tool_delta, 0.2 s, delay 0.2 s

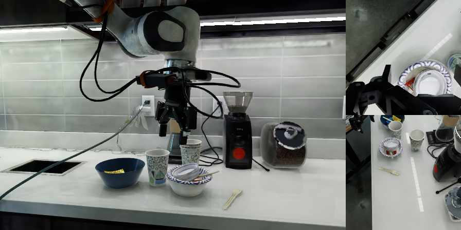R -3 129 582, -11 99 1, -62 -8 78, 88. Camera 324, 0 10 100, 100 0 0

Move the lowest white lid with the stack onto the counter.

R426516525507490482500
